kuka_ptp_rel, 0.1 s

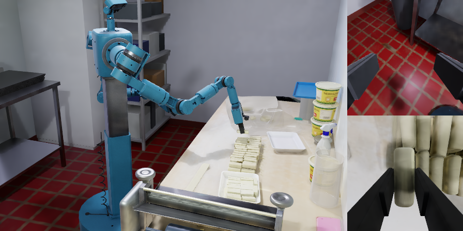R joints 147 -96 71 53 0 -96 -132, 643 -396 78, 26 -15 -95, -52 -85 0, 23. L joints -79 -89 105 -100 18 45 -21, 519 420 -71, 72 1 -69, 0 -100 -1, 72. Torso joints 345. Base. Head -46 49. Camera -397 -2076 876, 33 88 -34, 94 -35 0

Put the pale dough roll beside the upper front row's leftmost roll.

R: PTP_REL {A1 0.32, A2 -0.06, A3 -0.03, A4 -0.80, A5 0.04, A6 0.37, A7 0.00}
R: GRIP(21.2)
